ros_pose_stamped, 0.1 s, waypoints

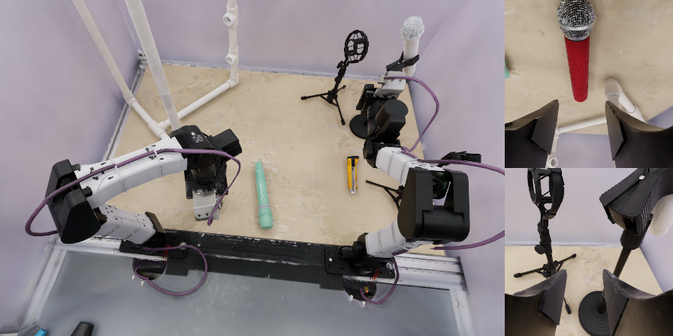R 475 -314 220, 100 -8 0, -8 -99 9, 45. L 184 161 133, 8 4 -100, -26 97 2, 56. Camera -161 10 869, 46 3 -89, 9 -100 2
right_pose: {position: {x: 0.4750, y: -0.3143, z: 0.2197}, orientation: {x: 0.707, y: 0.003, z: 0.705, w: 0.058}}
right_gripper: {position: 0.0452}
left_pose: {position: {x: 0.1843, y: 0.1612, z: 0.1332}, orientation: {x: -0.131, y: 0.990, z: 0.015, w: 0.043}}
left_gripper: {position: 0.0557}

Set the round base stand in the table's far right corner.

right_pose: {position: {x: 0.4554, y: -0.3367, z: 0.1986}, orientation: {x: 0.704, y: 0.030, z: 0.709, w: -0.015}}
right_gripper: {position: 0.0460}
left_pose: {position: {x: 0.1840, y: 0.1615, z: 0.1336}, orientation: {x: -0.130, y: 0.990, z: 0.016, w: 0.043}}
left_gripper: {position: 0.0558}
